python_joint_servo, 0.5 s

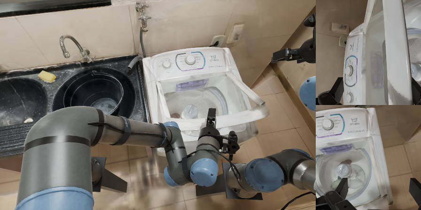R joints -71 -53 -111 -78 82 14, 367 -426 435, 49 2 -87, 3 -100 -1, 88. L joints -165 -110 -117 4 135 38, 219 -202 233, 82 -30 -48, -53 -12 -84, 88. Camera -109 15 925, 48 3 -87, 5 -100 -1
right.servo_j([-1.243, -0.920, -1.944, -1.355, 1.438, 0.253])
right.gripper.move(0.088)
left.servo_j([-2.877, -1.920, -2.041, 0.069, 2.364, 0.671])
left.gripper.move(0.088)

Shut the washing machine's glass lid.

left.servo_j([-2.919, -2.014, -2.052, 0.189, 2.427, 0.688])
